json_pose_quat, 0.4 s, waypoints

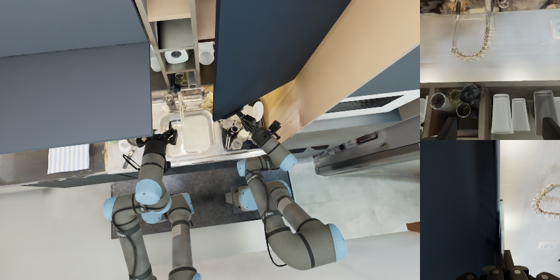R 384 -222 659, 83 56 0, 0 0 -100, 4. L 339 121 761, 87 -5 -48, 5 100 0, 87. Camera 43 -47 1572, 25 -3 -97, -12 -99 0
{"right": {"position": [0.384, -0.222, 0.659], "rotation": [0.625, -0.624, 0.333, -0.330], "gripper": 0.004}, "left": {"position": [0.339, 0.121, 0.761], "rotation": [0.508, 0.023, 0.861, -0.013], "gripper": 0.087}}

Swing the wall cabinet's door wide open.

{"right": {"position": [0.361, -0.234, 0.659], "rotation": [0.638, -0.636, 0.309, -0.306], "gripper": 0.000}, "left": {"position": [0.338, 0.121, 0.761], "rotation": [0.507, 0.023, 0.861, -0.013], "gripper": 0.088}}
